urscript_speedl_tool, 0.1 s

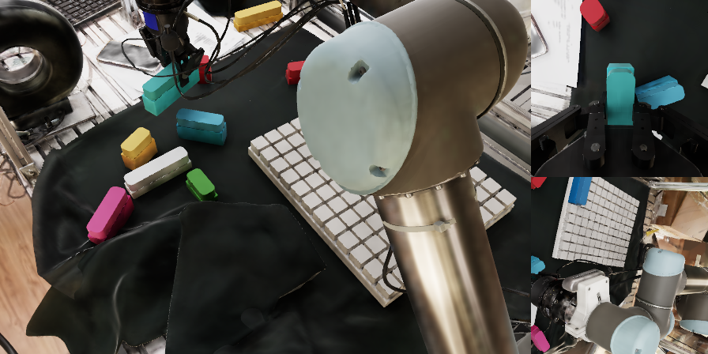R -162 605 695, 0 100 0, 82 0 -57, 32. Camera 716, 1 80 60, 100 -2 0

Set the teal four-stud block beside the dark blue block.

speedl(in_tool([0.000, 0.000, 0.000, 0.00, 0.00, 0.00]), a=5)
rq_move(254)
